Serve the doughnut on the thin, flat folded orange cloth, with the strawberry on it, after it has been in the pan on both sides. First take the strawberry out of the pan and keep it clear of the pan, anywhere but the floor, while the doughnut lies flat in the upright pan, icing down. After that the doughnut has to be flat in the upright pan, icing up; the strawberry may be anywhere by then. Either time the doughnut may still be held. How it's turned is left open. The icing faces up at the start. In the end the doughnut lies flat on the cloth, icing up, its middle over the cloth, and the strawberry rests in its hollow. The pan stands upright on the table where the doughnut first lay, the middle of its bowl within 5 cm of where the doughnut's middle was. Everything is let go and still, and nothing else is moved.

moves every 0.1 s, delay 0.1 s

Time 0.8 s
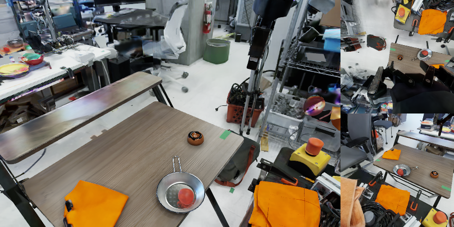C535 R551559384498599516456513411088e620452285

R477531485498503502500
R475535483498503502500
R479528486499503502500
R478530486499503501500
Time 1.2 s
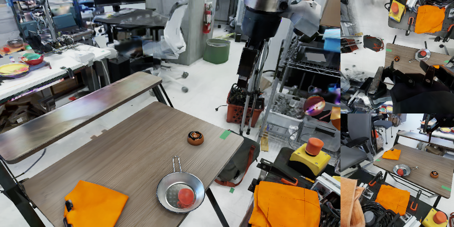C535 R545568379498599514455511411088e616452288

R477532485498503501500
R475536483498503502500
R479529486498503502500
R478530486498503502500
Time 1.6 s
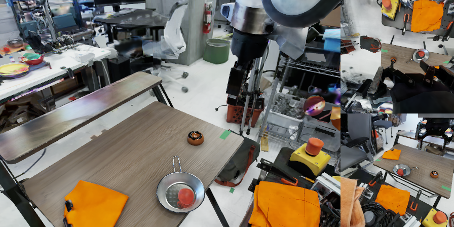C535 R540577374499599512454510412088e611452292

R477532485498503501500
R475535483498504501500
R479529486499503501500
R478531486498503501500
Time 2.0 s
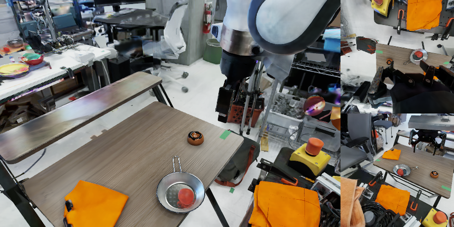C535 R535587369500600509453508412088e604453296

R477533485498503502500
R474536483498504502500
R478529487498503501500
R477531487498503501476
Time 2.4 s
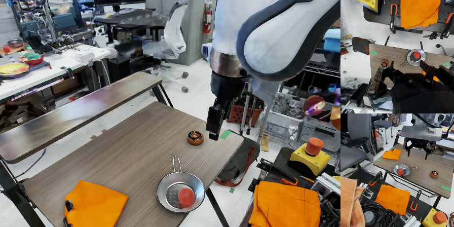C535 R530596364500600507452506412088e597455301

R475532487498503501476
R471535486498504501479
R475529490498504501490
R474531489498503501500
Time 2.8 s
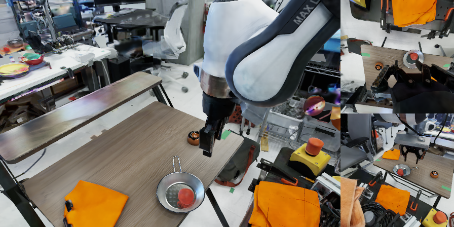C535 R525606358500600505451505413064e590458304

R473533489498503501500
R471535488498504501500
R474530490498504501500
R476527491499503501500
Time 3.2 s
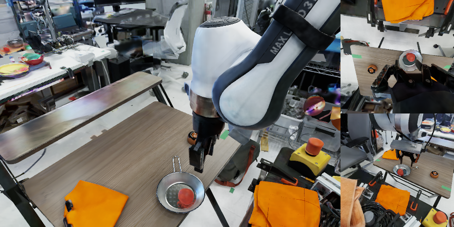C535 R520615354501600503450503413064e582463308

R478524493499503501500
R480520494499503501500
R481518495499503501500
R483515496499503502500
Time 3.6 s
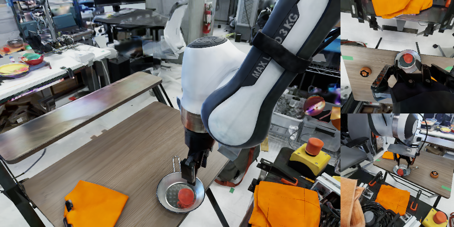C535 R516622350501600501449502414064e576467310

R485512497500503502500
R487510497500503501500
R487509497
R487508498
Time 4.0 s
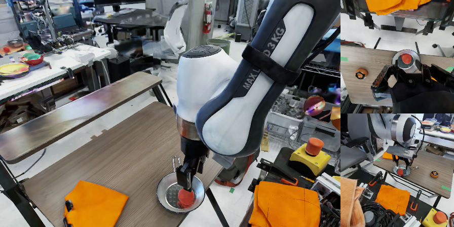C535 R514625349501600500449501414064e573469312

R487509498
R489507499
R491505500
R492503501
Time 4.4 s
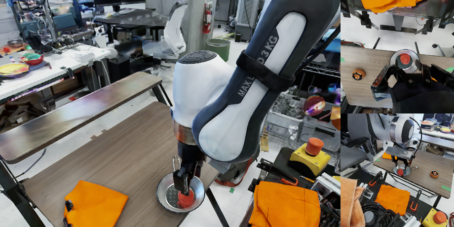C535 R512627348502600500449501414064e571471312

R493501502
R494500502
R496500501
hold
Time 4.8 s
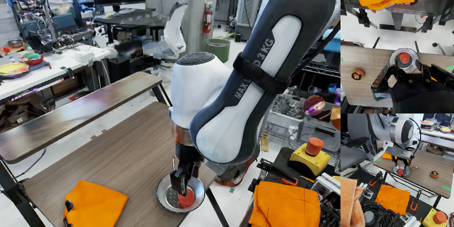C535 R511628348501600500447501415064e570472312

hold
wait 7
R501509500
R501517501499500500500
R501522501
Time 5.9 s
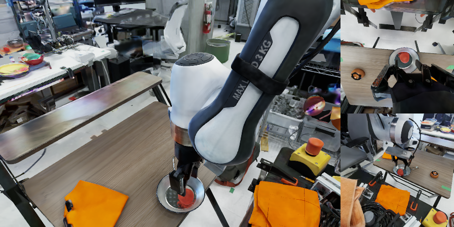C535 R510628348500600501447501415064e569472312

R501523501
R500520502
R499515503
R498511503
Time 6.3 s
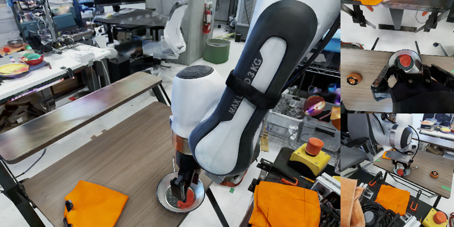C535 R511635347501600500446501416064e566476314

R498509503
R499509503
R499510503
R500510502
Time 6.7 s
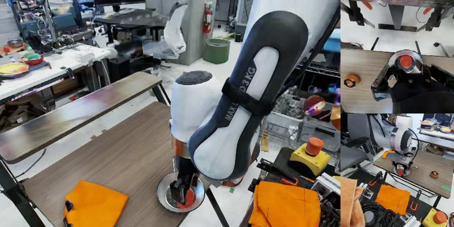C535 R511637348501600500446501416064e565478315

R499507502
R499504502
R499502502
R499501502
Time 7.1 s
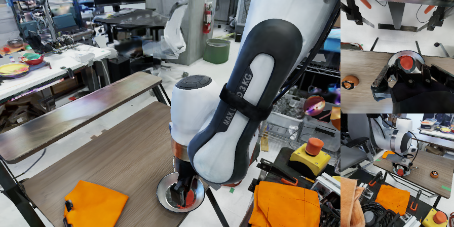C535 R511639348501600500446501416064e564479316

hold
hold
hold
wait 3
R499499499500499501460
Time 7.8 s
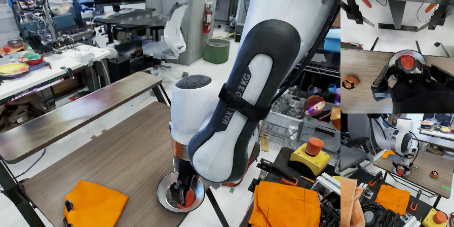C535 R511640349501600500446501416064e563480316

R499499498500499501460
R500500498499500501460
R501500498499500500460
R501500498500500500460
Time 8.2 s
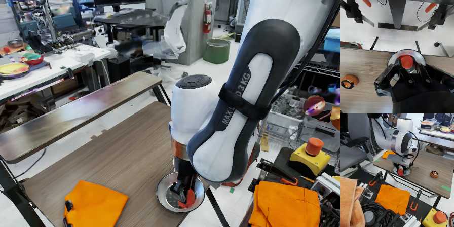C535 R510639349500600500447500415042e564480317

R501500498500500500460
R501500498500500500460
R501500498
R502500499
R502500499
R502500499
R502500499
R502500499
R502500499
R502500499
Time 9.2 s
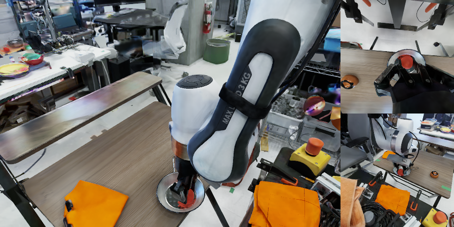C535 R511639348500600500447500415042e564479317

R502500499
R502500499
R502500499
R502500499
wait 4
R500487500
R500474500
R491461497500493499490
R481449494500485500490
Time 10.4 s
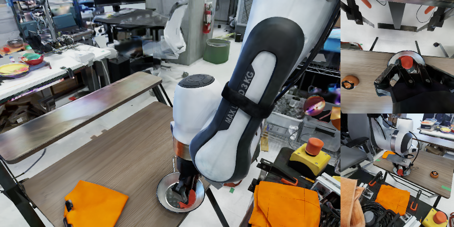C535 R511638348500600500447500415042e565478316

R468455489500481500490
R460466486501479500490
R464480489501482499490
R460490490502482499490
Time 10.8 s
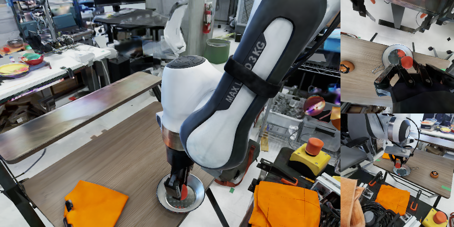C535 R504628343499600498462498407042e569473312

R456495491502481499490
R459497495502483499490
R455502494501482499490
R452505494502481499490
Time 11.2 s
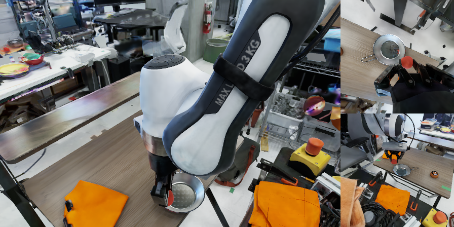C535 R495626337499600498479498402042e566474311

R456506497502483499490
R463515499502484499490
R470521502502486499490
R475524505502487499490
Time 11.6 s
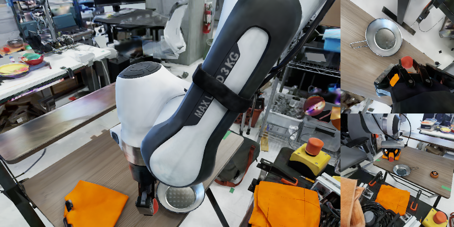C535 R486628332499600498495498400042e562478311

R479520507502490499490
R481517508502493500490
R483514509502496500490
R484511509502497501490
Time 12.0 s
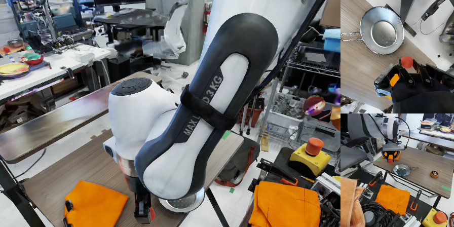C535 R484635332501600498503497400042e558483313

R485509509503498501490
R485509509503498501490
R485509509503498502490
R485509509503498502490
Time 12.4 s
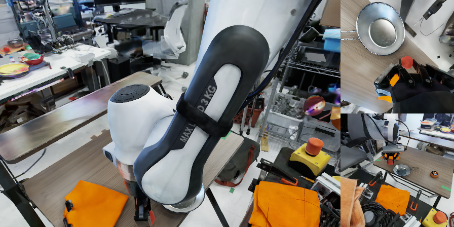C535 R484638331502600497504497400042e556486313

R485508510503499502490
R486505510503499502490
R486502510504499502490
R486501511504499502490
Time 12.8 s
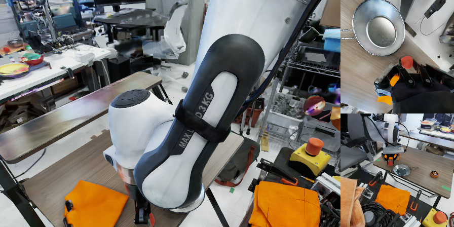C535 R483640331501600497504497400042e555487314

R486501510504499501490
R487501510503499501490
R489501509503499501490
R492501506
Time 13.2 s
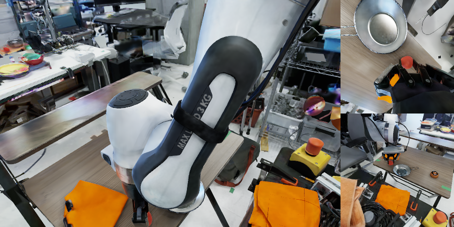C535 R481640332500600498506498400042e555488314

R496501503
R499501501501501500522
R501501500500501500522
R502501499500501500522
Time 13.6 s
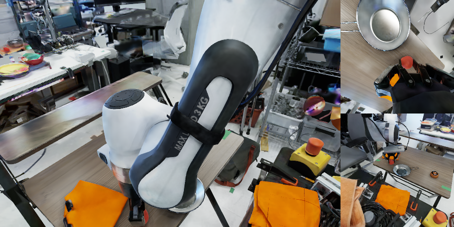C535 R480640334500600500506500400046e554489314

R501500500500500500514
hold
R500497500
R500497500
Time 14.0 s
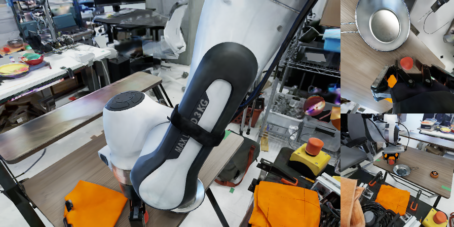C535 R480641334500600500505500400064e554489314

R500498500
R501498500
R501498500
R501498499
R501498499
R501498499
R501498499
R501498499
R501498499
R501498499
R502499499
R502500499
R502500499
R502500499
R502500499
R502500499
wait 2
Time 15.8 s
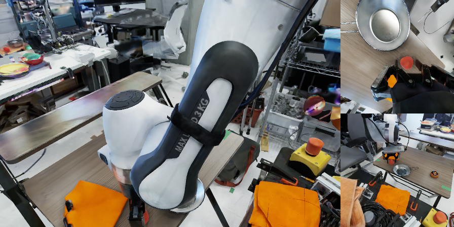C535 R480640334500600500505500400064e554489313

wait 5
R500484500
R500467500
R507461512501498494500
R515461522502496487500
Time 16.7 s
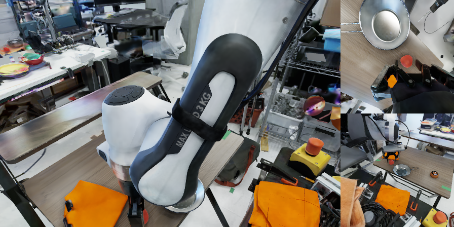C535 R479636334500600501506501400064e555487313

R516471524502495486500
R517484534503494485500
R517495540504493484500
R514503537504493485500
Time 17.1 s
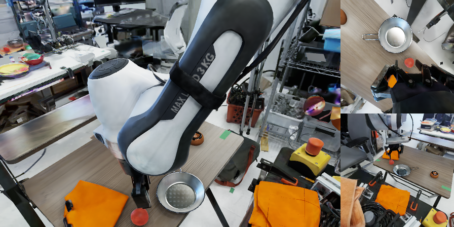C535 R485626341513599504510503401064e559481311

R513506540504493484500
R512509542504492482500
R508510537504493484500
R507511540504493484500
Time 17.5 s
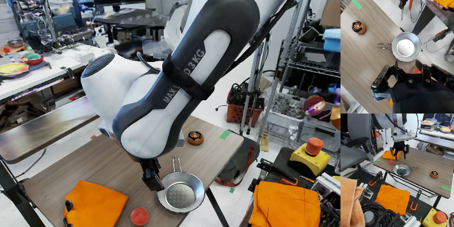C535 R493625352529595510517506402064e557484312

R509511542504492483500
R507510539504493484500
R508510541504493483500
R510510543504492482500
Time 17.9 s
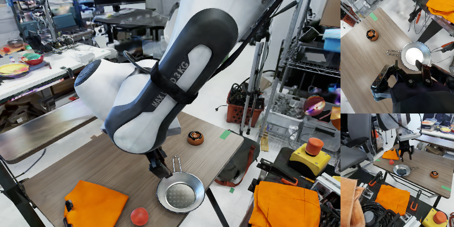C535 R498625363542589517524507403064e554489314

R508510539503493484500
R509510541504493483500
R510510543504492482500
R508509538504493484500
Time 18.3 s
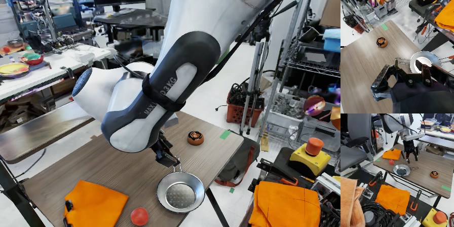C535 R503625374555580524531507405064e550497315

R508510540504493483516
R510510542504493482516
R508510538503493484513
R509510539503493483500
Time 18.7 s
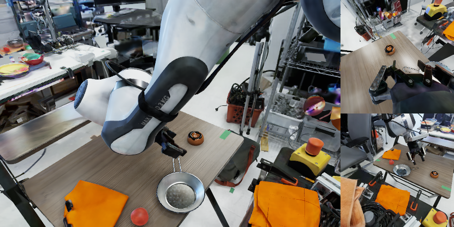C535 R508625386565569531538506408079e546505316

R509510538504493483500
R508509536504493484500
R503510526502495488500
R502510522502496490500
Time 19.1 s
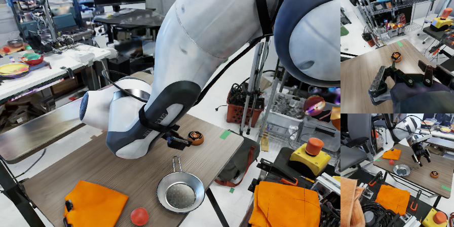C535 R513625396573557538544504410080e544514317

R501508519501496490500
R501507519501496491500
R501508516501496492500
R501509514501497493500
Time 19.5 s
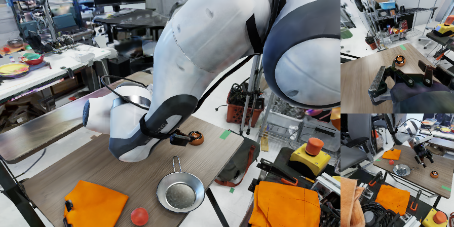C535 R515625402575551542547502412080e543520318

R501508512501497493500
R500508511501498493500
R500508510500498494500
R500509510500498494500
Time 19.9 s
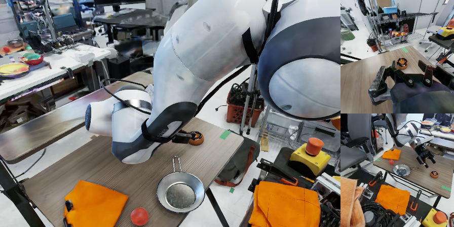C535 R516625405577546544549502413080e543524318

R499509508500498495500
R498509505500498496500
R497509503500499497500
R497508501
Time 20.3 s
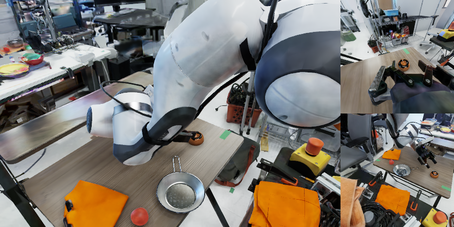C535 R517625407578543545550501413080e542526319

R497507501
R497507501
R497507501
R497506501
